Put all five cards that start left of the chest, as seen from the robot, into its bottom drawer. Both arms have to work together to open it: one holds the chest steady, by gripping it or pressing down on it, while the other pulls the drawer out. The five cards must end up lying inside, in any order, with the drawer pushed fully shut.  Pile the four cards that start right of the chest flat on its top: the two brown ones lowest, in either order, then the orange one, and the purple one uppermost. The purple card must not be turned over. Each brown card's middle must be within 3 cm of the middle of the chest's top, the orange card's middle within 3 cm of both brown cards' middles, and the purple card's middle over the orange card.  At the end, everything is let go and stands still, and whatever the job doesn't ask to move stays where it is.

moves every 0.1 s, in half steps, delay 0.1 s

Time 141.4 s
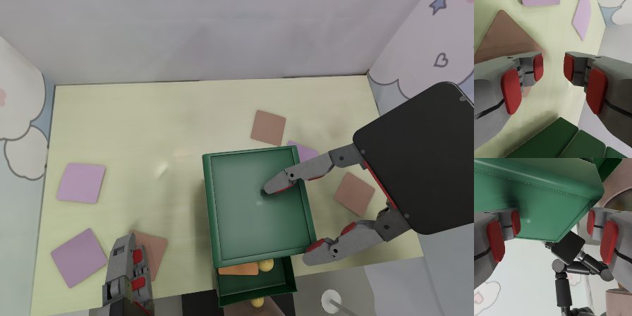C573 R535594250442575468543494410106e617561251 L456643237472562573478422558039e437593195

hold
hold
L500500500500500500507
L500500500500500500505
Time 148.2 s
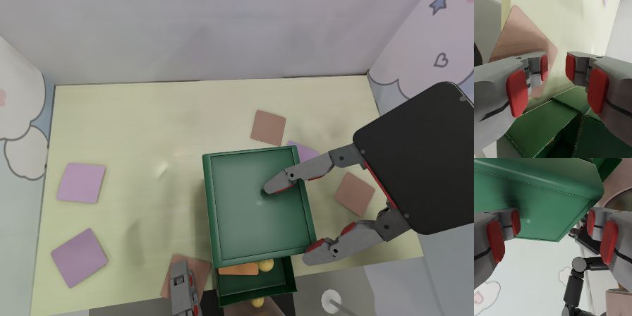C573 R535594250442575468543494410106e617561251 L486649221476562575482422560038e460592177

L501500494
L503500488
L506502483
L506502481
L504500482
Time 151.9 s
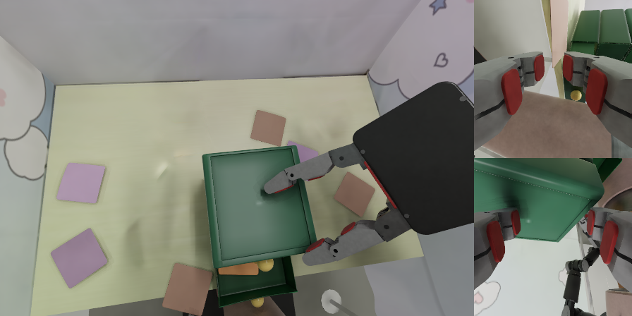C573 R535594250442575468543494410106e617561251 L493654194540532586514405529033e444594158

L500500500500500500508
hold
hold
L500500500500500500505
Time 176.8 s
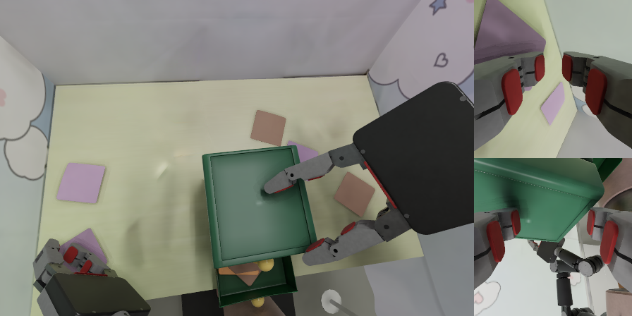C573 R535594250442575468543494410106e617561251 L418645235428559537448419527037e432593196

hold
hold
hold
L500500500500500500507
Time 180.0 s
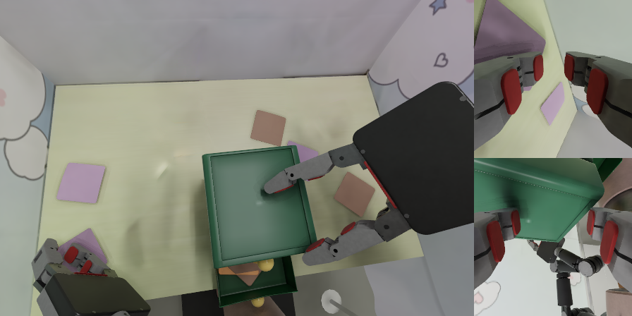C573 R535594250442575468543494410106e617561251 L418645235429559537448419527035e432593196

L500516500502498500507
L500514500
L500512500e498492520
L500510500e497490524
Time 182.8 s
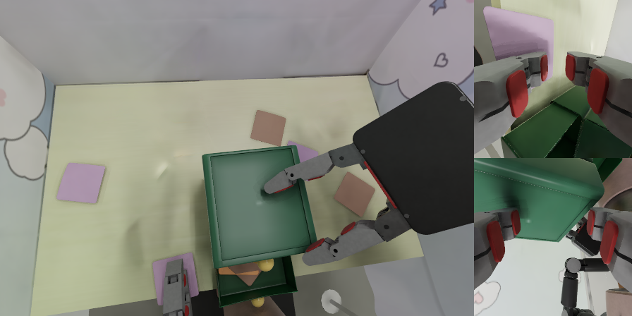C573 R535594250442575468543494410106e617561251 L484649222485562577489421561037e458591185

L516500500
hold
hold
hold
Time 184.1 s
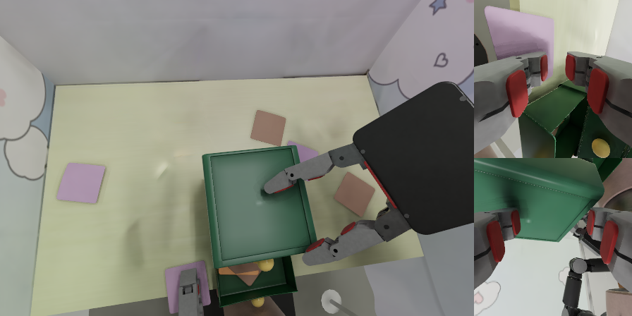C573 R535594250442575468543494410106e617561251 L491649217487562578490421561038e463590180

L500496498
L500484500
L500472500
L502478496503516512500
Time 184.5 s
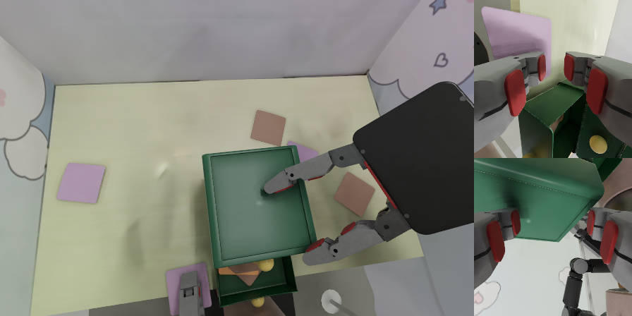C573 R535594250442575468543494410106e617561251 L491647216487562577490422561038e463590179

L503484492505534525500
L502484482507544531500e481508488
L505486472506550535500e481508486
L504494462504550537500
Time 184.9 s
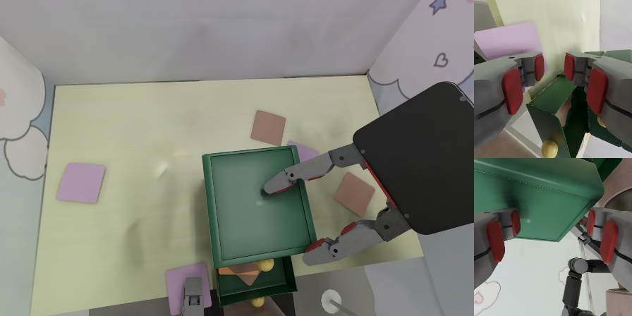C573 R535594250442575468543494410106e617561251 L492643213497558582521421557035e462591178

L507498456504550539507
L507502454506550539506
L507506452506552537500
L508518443508546519500
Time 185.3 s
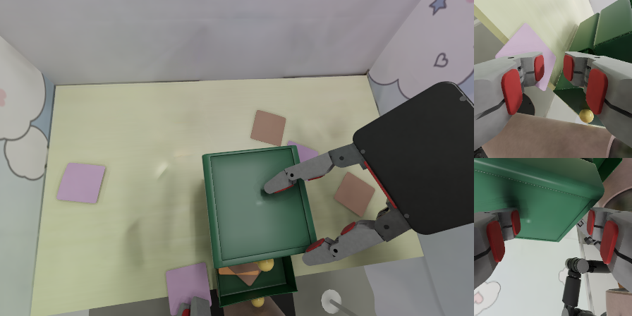C573 R535594250442575468543494410106e617561251 L493643204512556582563432537034e459591175

L509530435512540503508
L505532450507516475500
L503530472499494450500
L497526490498486447500
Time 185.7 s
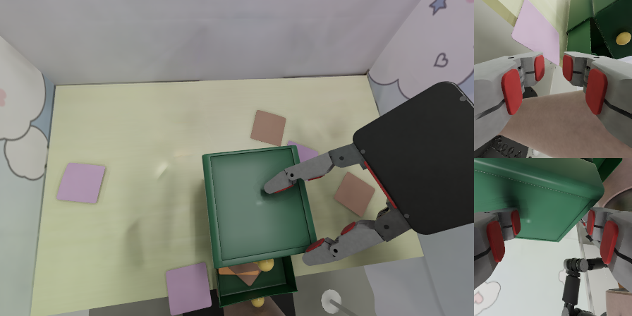C573 R535594250442575468543494410106e617561251 L495649193532549581562424521034e453593168

L494522501496484447507
L493516507497484455500
L493512511498486462500
L493508511499492472500
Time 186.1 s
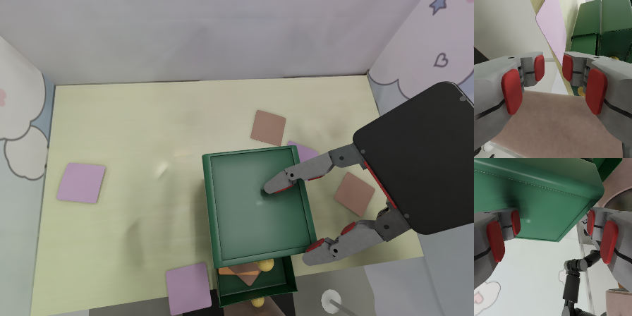C573 R535594250442575468543494410106e617561251 L494653193539537584527408528036e445594162

L493504511500494482506
L497502506499496490500
hold
L500500498500500500508
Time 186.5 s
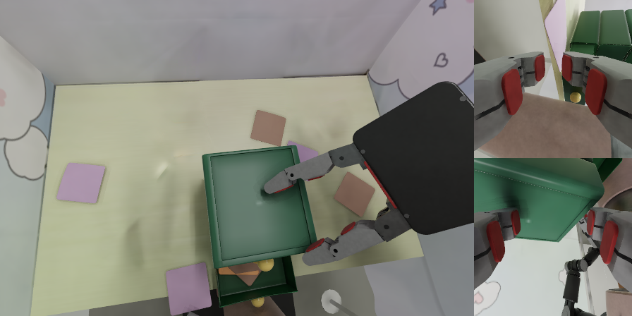C573 R535594250442575468543494410106e617561251 L493654195540532586514405529036e443594160

hold
hold
hold
L500500500500500500506
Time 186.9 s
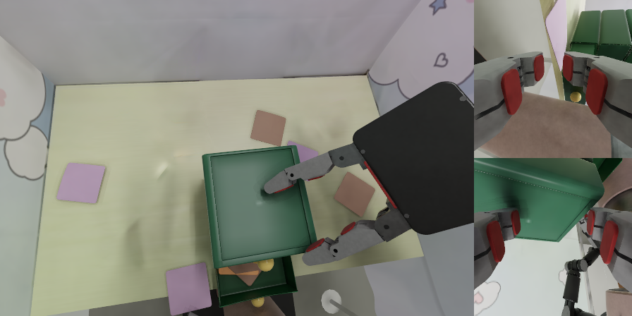C573 R535594250442575468543494410106e617561251 L493654195540533586514405529038e443594160

hold
hold
L500500500500500500505
L500500500500500500507
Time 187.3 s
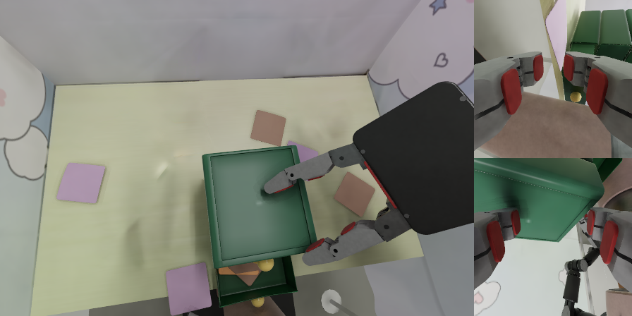C573 R535594250442575468543494410106e617561251 L493654195540533586514405529039e443594160

hold
hold
L500500500500500500507
hold
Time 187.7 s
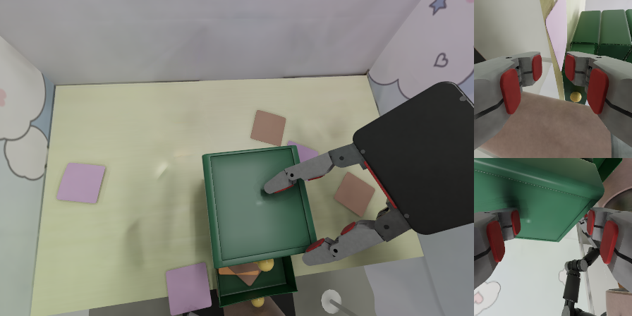C573 R535594250442575468543494410106e617561251 L493654195540533586514405529041e443594160

hold
hold
L500500500500500500507
hold
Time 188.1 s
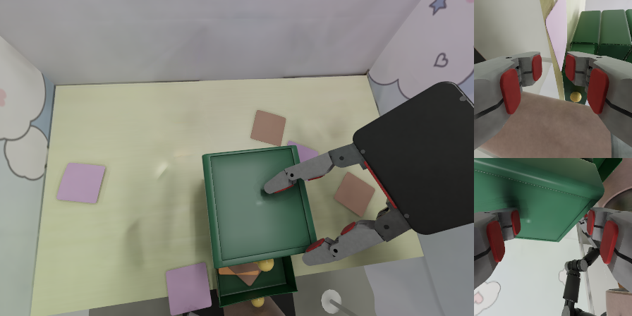C573 R535594250442575468543494410106e617561251 L493654195540533586514405529041e443594160

hold
hold
L500500502500500500507
hold
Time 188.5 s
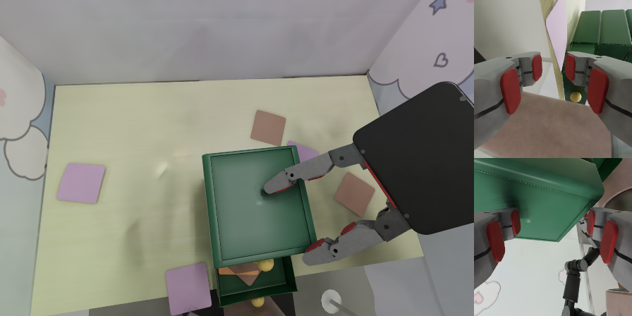C573 R535594250442575468543494410106e617561251 L493654195540533586514405529041e443594160

hold
L500498500502500500505
L500498500500500500505
hold
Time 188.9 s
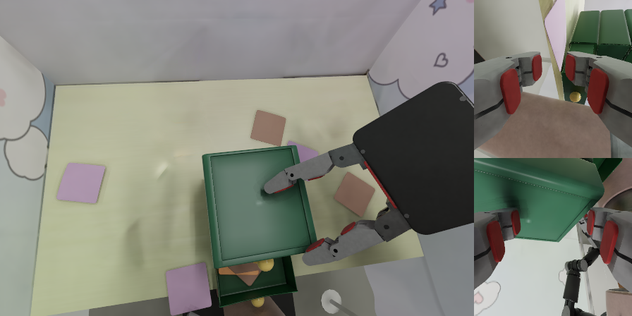C573 R535594250442575468543494410106e617561251 L493654195540533586514405529039e443594160

hold
L500500500502500500508
hold
hold
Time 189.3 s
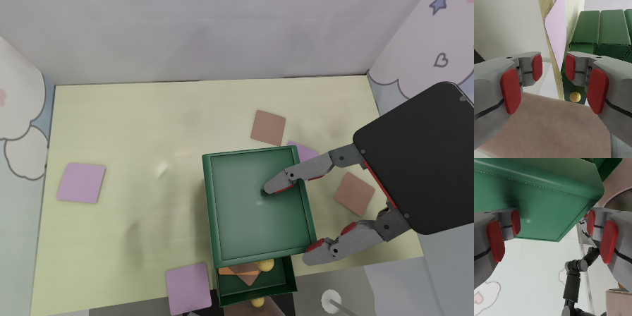C573 R535594250442575468543494410106e617561251 L493654195540532586514405529038e443594160

hold
L500500500500500500507
hold
hold
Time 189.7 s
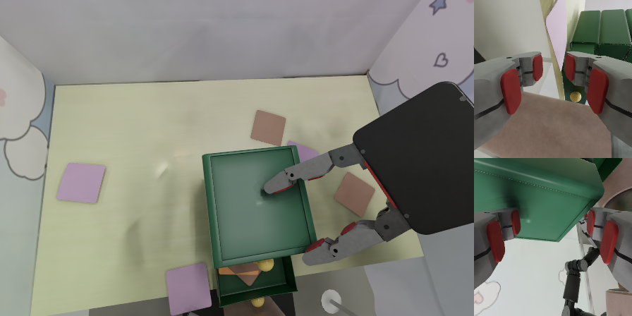C573 R535594250442575468543494410106e617561251 L493654195540532586514405529037e443594159

L500500500500500500505
L500500500500500500505
hold
hold
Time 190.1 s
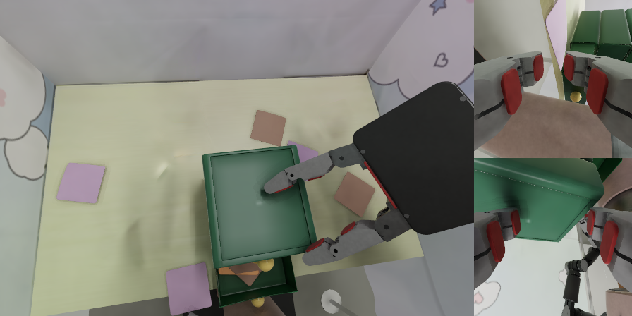C573 R535594250442575468543494410106e617561251 L493654195540532586514405529035e443594159

L500500500500500500507
hold
hold
hold
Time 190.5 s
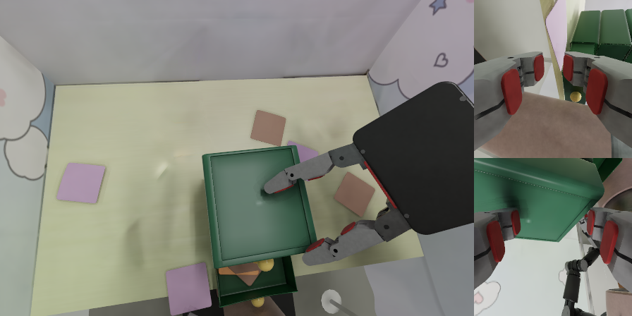C573 R535594250442575468543494410106e617561251 L493654195540532586514405529033e443594159

L500500500500500500509
hold
hold
hold
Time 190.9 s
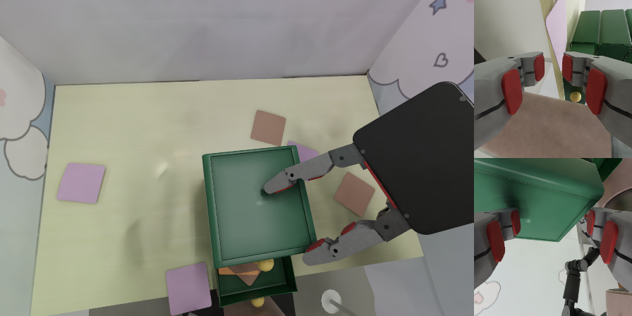C573 R535594250442575468543494410106e617561251 L493654195540532586514405529035e443594159

L500500500500500500505
hold
hold
L500500500500500500507
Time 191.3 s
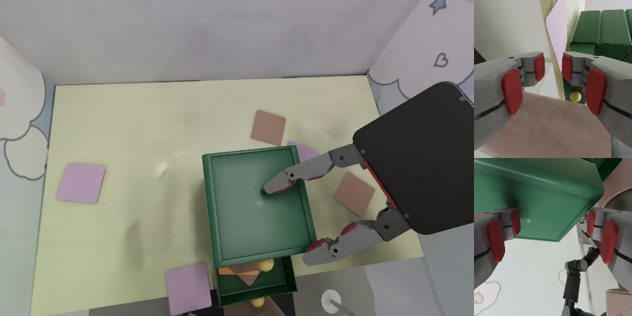C573 R535594250442575468543494410106e617561251 L493654195540532586514405529036e443594159

L500500500500500500505
hold
hold
L500500500500500500508
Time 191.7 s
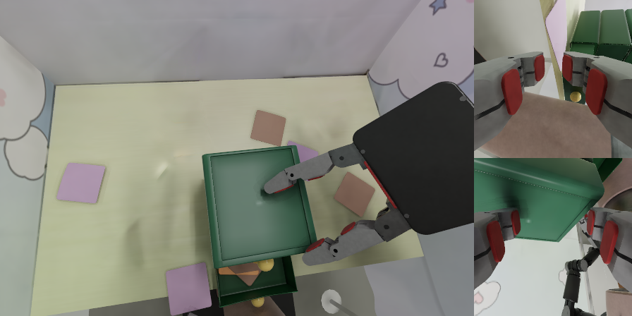C573 R535594250442575468543494410106e617561251 L493654195540532586514405529037e443594159

hold
hold
hold
L500500500500500500507
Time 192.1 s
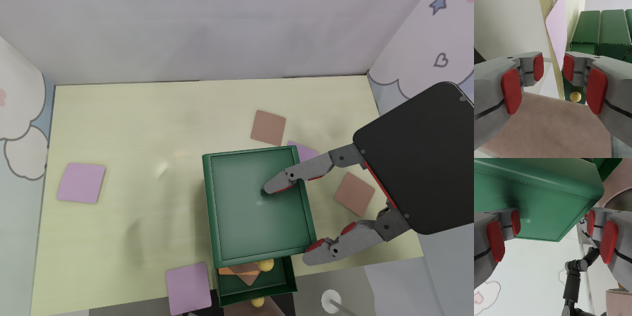C573 R535594250442575468543494410106e617561251 L493654195540532586514405529039e443594159

hold
hold
L500500500500500500505
L500500500500500500506
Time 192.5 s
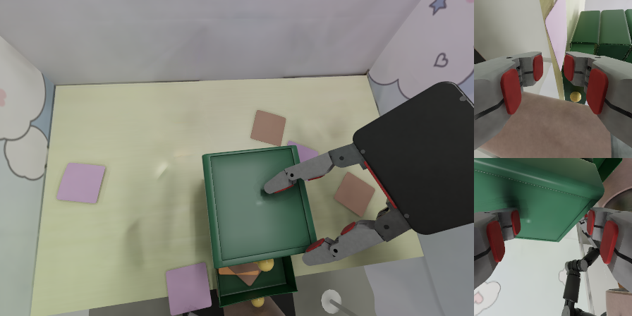C573 R535594250442575468543494410106e617561251 L493654195540532586514405529040e443594159

hold
hold
L499500510502500498507
L500500520506500497500
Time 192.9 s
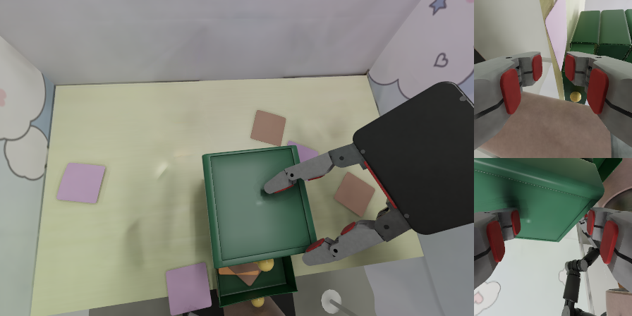C573 R535594250442575468543494410106e617561251 L493654195540532586514405529041e443594160

L499500526508500497500
L499498532508500497500
L499498528508500497508
L500498522506500497500
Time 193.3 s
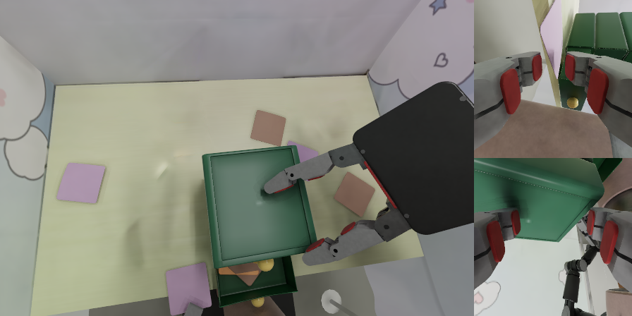C573 R535594250442575468543494410106e617561251 L493654201540526588511403523041e442594160

L499498510502500498482
L500498502502500500486
L500498500500500500495
L502498500500500500492
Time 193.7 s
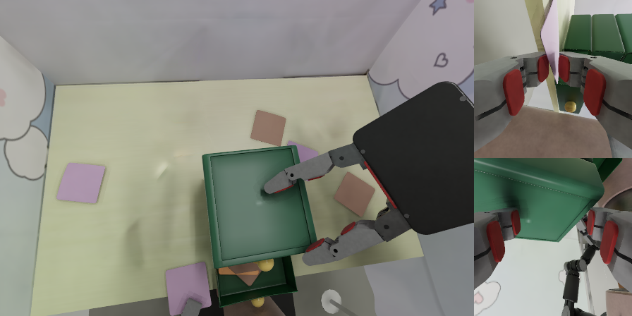C573 R535594250442575468543494410106e617561251 L493653203541524588511403521017e442594160

L500498502
L500496500500500500505
L500490502500500500506
L500484502
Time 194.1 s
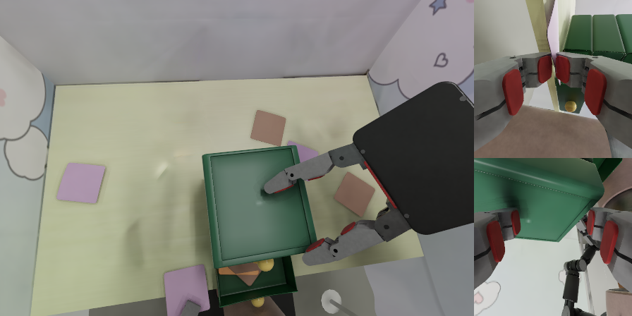C573 R535594250442575468543494410106e617561251 L492653203541524588511403522011e442594161

L497476506500498500500
L497472508498494500500
L497478508498492502500
L497482506498492502500
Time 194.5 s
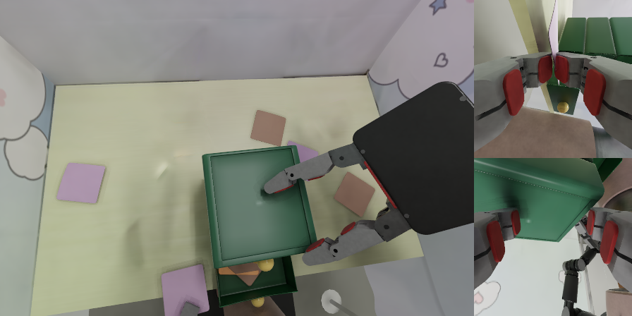C573 R535594250442575468543494410106e617561251 L492648204538525589510403523010e443595164

L500490504
hold
hold
hold
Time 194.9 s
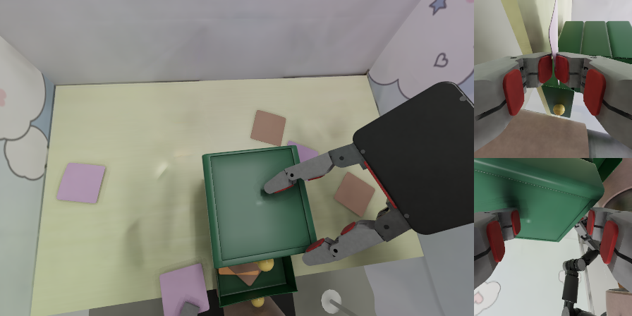C573 R535594250442575468543494410106e617561251 L492646204536525590510403523010e444595165

L500480500502502498500
L500458498506504499500
L508436501503508488500
L517420506499510476500
L529436507487512472500
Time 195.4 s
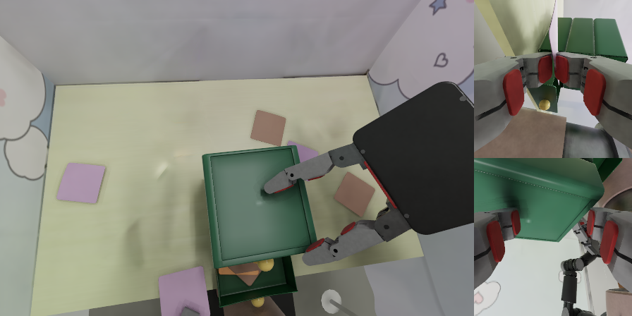C573 R535594250442575468543494410106e617561251 L493635205541521589504402521010e444595170

L542456507475516473500
L546466507470518477500
L548472507470520479500
L545472509471522487500e499478584
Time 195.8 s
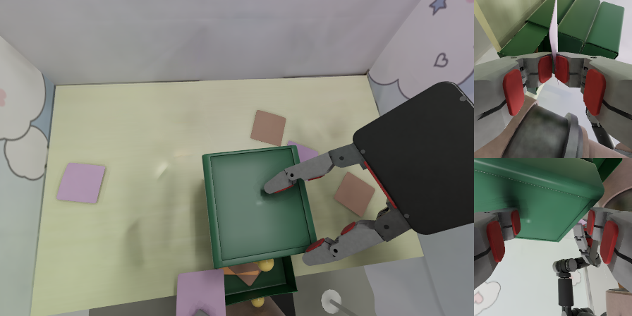C573 R535594250442575468543494410106e617561251 L502625206555527579489409539010e446592185

L543470509475524493500e498468590
L537476508476526499500
L537476510478528502500
L529484509480528502500
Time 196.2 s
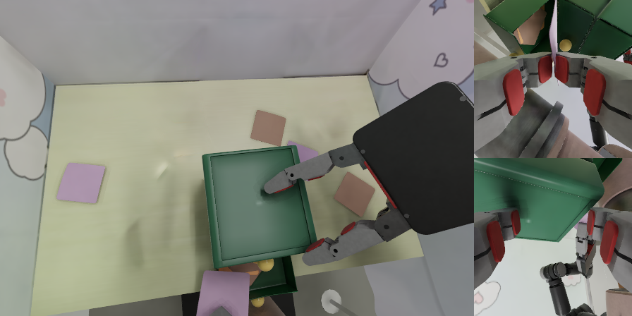C573 R535594250442575468543494410106e617561251 L512619207570539560494419559010e447584204

L523490509484526502500
L519496512486522502500e489394597
L517502514484520500500e490380587
L518512524482512500500
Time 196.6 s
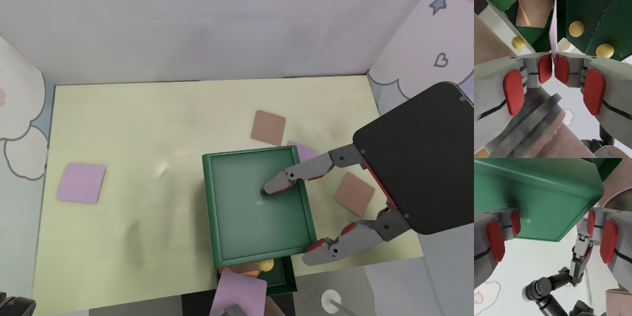C573 R535594250442575468543494410106e617561251 L517618207580547539507429570010e447565225

L521520528482506502500
L521524532484492502500
L520526534486482502500
L517530528486480502500
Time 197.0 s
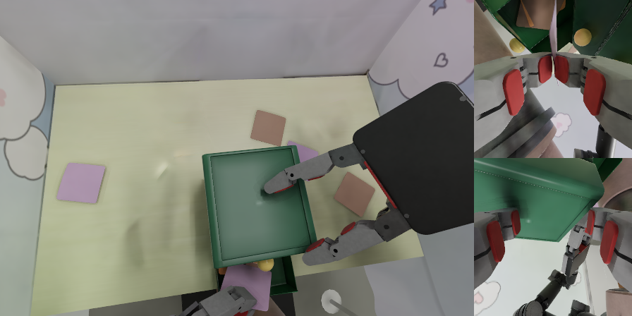C573 R535594250442575468543494410106e617561251 L521623213579553532507441580011e449546234

L515530530489478505500
L511528525493478507500e492532495
L507528525497480508500e491538491
L502522516497484506500
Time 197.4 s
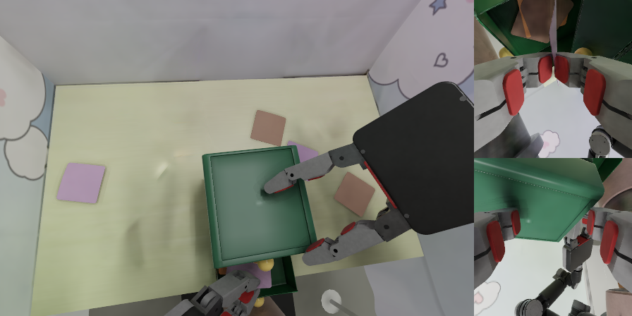C573 R535594250442575468543494410106e617561251 L524630219571558540497446584011e449548234

L503510508500492504500
L502506504
hold
hold
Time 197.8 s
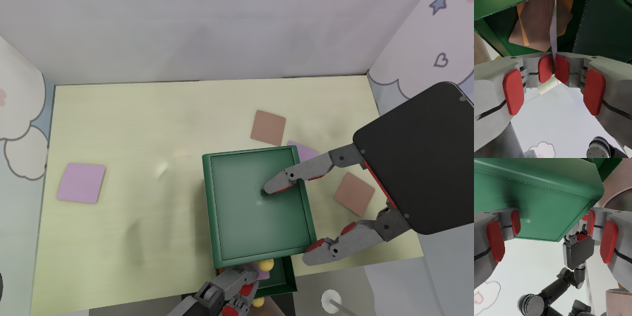C573 R535594250442575468543494410106e617561251 L524633221567560544493446584011e449551233

hold
hold
L500500500500500500515
L500500500500500498515
hold
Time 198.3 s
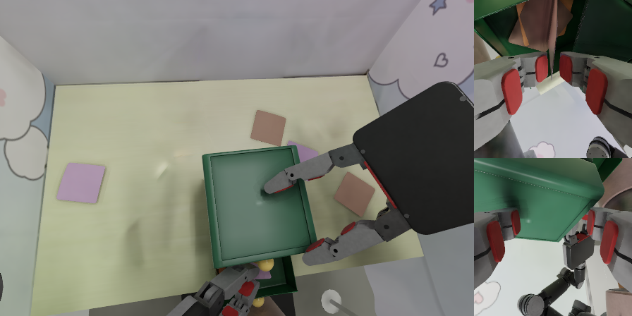C573 R535594250442575468543494410106e617561251 L524632221567560544493446584022e449551233

hold
L491492493
L481482488500500498500
L472476481502500496500e475536487
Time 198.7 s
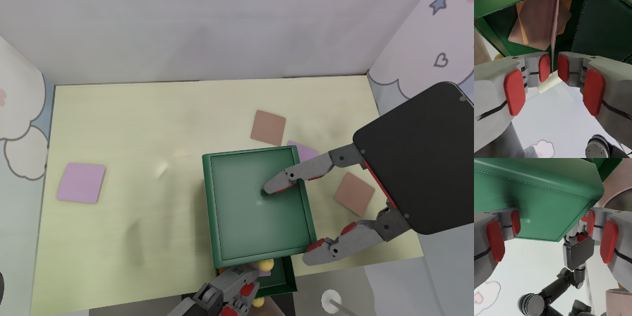C573 R535594250442575468543494410106e617561251 L523631221567559544493446584020e448553232

L464472476503500494500e472548481
L466478476
L474482483502500498500
L487490491
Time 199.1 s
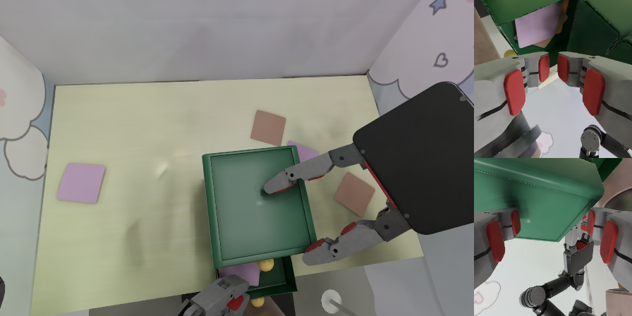C573 R535594250442575468543494410106e617561251 L517625217569557545491445583020e445559229

L496500496
hold
hold
hold
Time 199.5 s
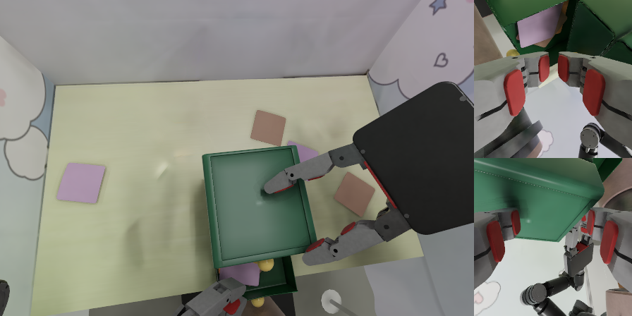C573 R535594250442575468543494410106e617561251 L516625216569556546491445583020e444561228

hold
hold
hold
hold
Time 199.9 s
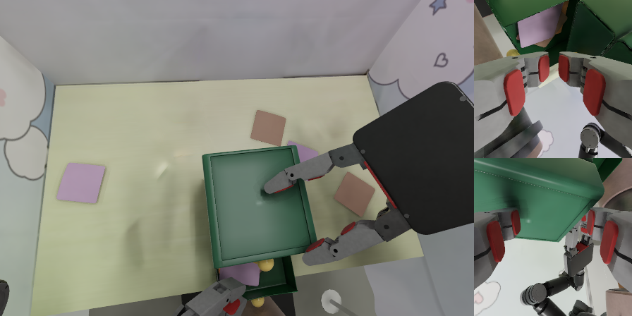C573 R535594250442575468543494410106e617561251 L516625216569556545491445583021e444561228

hold
hold
hold
hold
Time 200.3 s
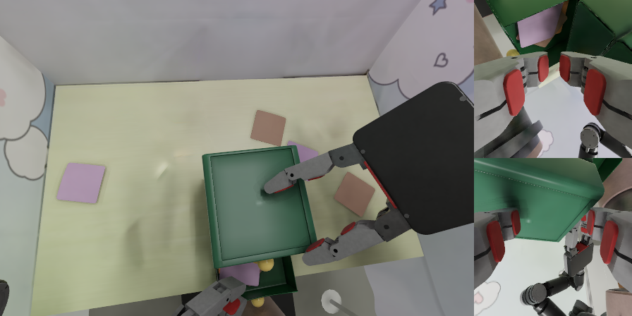C573 R535594250442575468543494410106e617561251 L516625216569556546491444583022e444561228

hold
hold
hold
hold
